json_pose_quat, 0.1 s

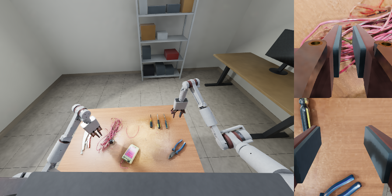R 596 -217 129, 0 -1 -100, 4 -100 1, 45. L 452 385 100, 1 0 -100, 79 -61 1, 11. Base. Camera 114 0 816, 71 3 -70, 1 -100 -3
{"right": {"position": [0.596, -0.217, 0.129], "rotation": [0.004, 1.000, 0.019, 0.002], "gripper": 0.045}, "left": {"position": [0.452, 0.385, 0.100], "rotation": [0.003, 0.896, 0.443, 0.004], "gripper": 0.011}, "base": [0.000, 0.000, 0.000]}

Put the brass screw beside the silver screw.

{"right": {"rotation": [0.004, 1.000, 0.018, 0.003], "gripper": 0.046}, "left": {"position": [0.451, 0.382, 0.096], "rotation": [0.001, 0.895, 0.446, -0.003], "gripper": 0.000}}
